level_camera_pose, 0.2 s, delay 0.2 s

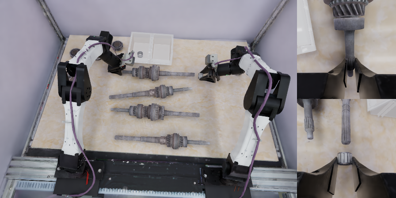R 274 775 538, -85 49 19, 10 -21 97, 31. L -145 816 591, 56 83 3, -10 10 -99, 17. Camera 840, 0 89 46, 100 0 0
R569694385415549519510479597031 L464704398556583503490510401017

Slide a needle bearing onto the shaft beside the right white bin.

R567692385413544520509476597020 L464703398554584503491510401000
